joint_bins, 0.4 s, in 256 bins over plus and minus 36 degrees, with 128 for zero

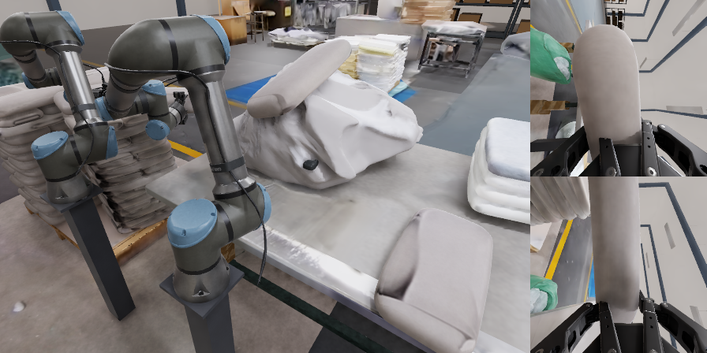R joints -17 -113 -100 -148 -45 91, 501 213 247, 87 50 0, 0 0 100, 47. L joints -22 -119 -96 -148 48 92, 413 531 227, 36 -93 6, -2 5 100, 47. Camera -343 -806 685, 68 49 -54, 58 -82 -1

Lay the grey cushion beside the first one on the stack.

127 129 127 128 125 128 253 128 128 128 128 128 128 22
